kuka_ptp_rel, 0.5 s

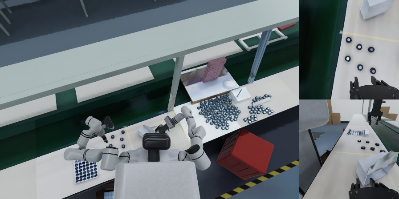R joints 49 110 -89 -31 -99 -95 61, 263 -26 69, -35 72 -59, 89 46 2, 34. L joints -9 -70 82 117 106 113 -150, 207 366 157, 0 0 -100, -86 -50 0, 43. Camera -190 3 1409, 51 2 -86, -1 -100 -2

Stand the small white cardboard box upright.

R: PTP_REL {A1 -1.59, A2 4.22, A3 -1.06, A4 -1.26, A5 -1.40, A6 4.39, A7 0.65}
L: GRIP(43.1)
